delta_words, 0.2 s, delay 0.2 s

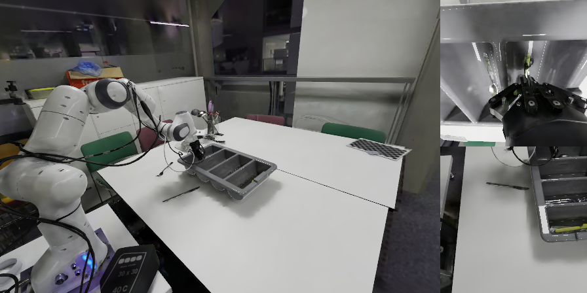R -166 582 1052, 19 97 13, -69 4 72, 7. Camera 650, -3 42 91, 100 7 0

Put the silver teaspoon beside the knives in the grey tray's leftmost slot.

R right 2 down 12 away 15 tipaway 2 ccw 2 close 7
